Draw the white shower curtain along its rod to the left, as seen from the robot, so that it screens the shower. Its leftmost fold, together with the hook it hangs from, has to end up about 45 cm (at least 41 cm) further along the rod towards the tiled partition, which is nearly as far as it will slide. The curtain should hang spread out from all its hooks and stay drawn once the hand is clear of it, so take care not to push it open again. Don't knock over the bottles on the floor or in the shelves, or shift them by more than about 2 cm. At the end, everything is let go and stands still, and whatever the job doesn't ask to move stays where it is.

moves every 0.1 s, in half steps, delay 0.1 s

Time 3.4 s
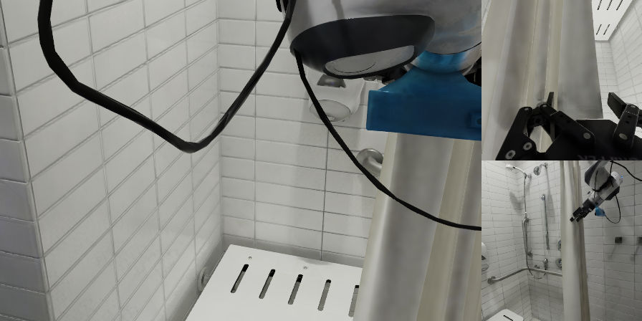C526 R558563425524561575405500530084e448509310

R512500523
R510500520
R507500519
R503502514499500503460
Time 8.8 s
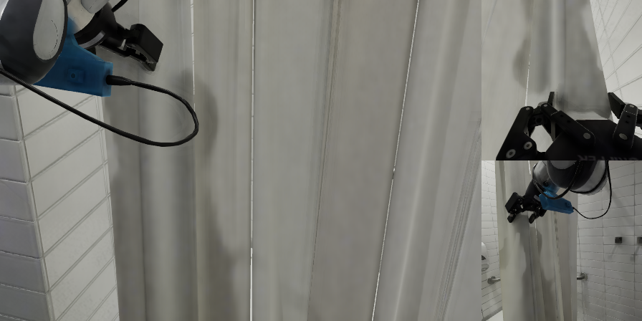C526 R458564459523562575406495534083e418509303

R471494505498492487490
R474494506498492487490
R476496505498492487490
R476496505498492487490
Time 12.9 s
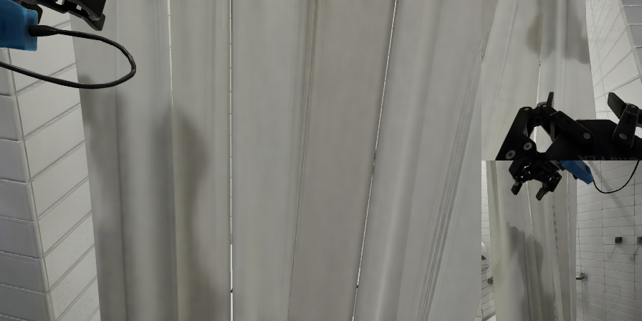C526 R447546442525562575406499533084e407516281

R494502496498494496500
R495498498
R496498497
hold
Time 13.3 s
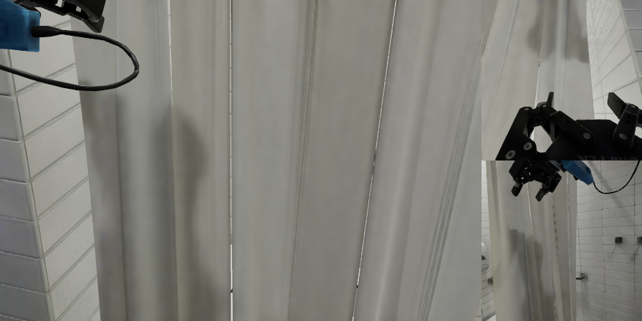C526 R446547442524562575405500531084e407516281

hold
hold
hold
hold
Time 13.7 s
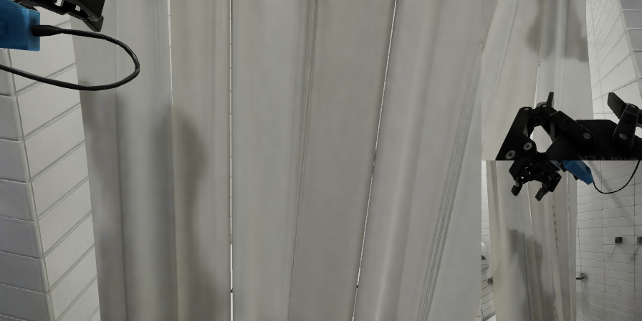C526 R446547442524562575405500530084e407516280

hold
hold
hold
hold
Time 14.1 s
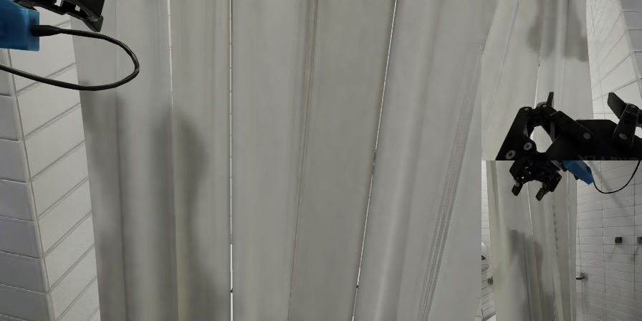C526 R446547442524562575405500530084e407516280

hold
hold
hold
hold
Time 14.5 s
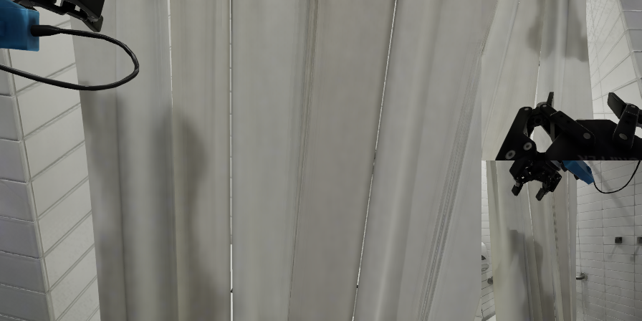C526 R446547442524562575405500530084e407516280

hold
hold
hold
hold
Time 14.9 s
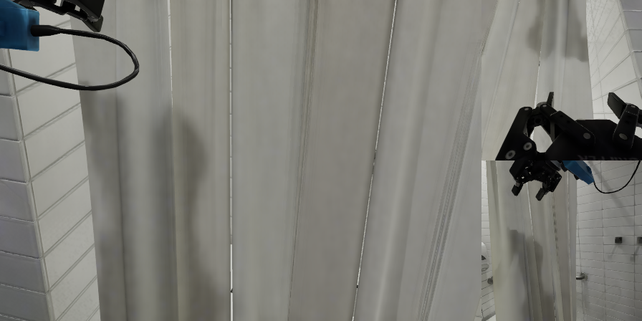C526 R446547442524562575405500530084e407516280

done
